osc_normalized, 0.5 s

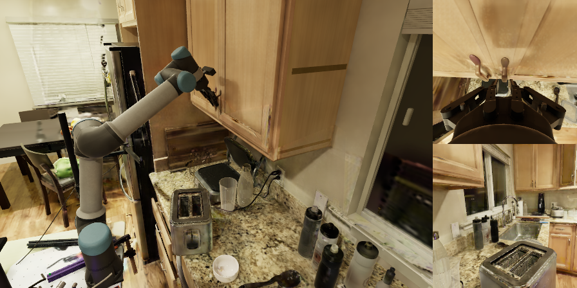R 620 218 602, 57 3 -82, 5 -100 0, 28. Camera 127 -846 919, 39 82 -42, 90 -43 0

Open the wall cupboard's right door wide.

[0.017, -0.001, -0.002, 0.000, 0.000, 0.000, 0.34]
